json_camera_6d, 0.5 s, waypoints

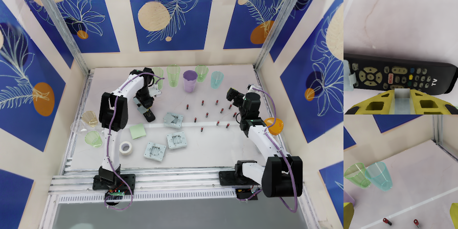R 351 -104 953, 14 -62 77, 93 35 11, 93. L -146 -52 1091, 1 50 86, 63 67 -40, 13. Camera 971, -1 -52 -86
{"right": {"position": [0.351, -0.104, 0.953], "rotation": [0.338, -0.699, -0.630, 0.931, 0.348, 0.113], "gripper": 0.093}, "left": {"position": [-0.146, -0.052, 1.091], "rotation": [0.778, -0.548, 0.309, 0.628, 0.669, -0.396], "gripper": 0.013}}

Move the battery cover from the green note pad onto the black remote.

{"right": {"position": [0.351, -0.104, 0.952], "rotation": [0.338, -0.698, -0.631, 0.931, 0.347, 0.114], "gripper": 0.093}, "left": {"position": [-0.144, -0.068, 1.119], "rotation": [0.767, -0.548, 0.332, 0.641, 0.655, -0.400], "gripper": 0.000}}
